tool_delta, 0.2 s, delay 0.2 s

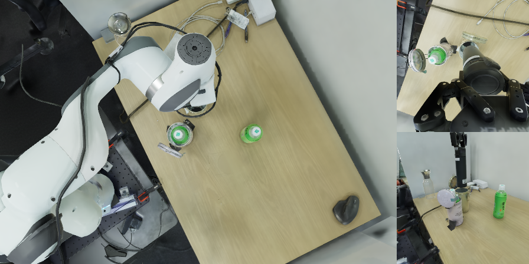R -7 985 214, 0 100 0, 55 1 83, 65. Camera 1361, 0 100 8, 100 0 0

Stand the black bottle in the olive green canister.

R502495553500500500460
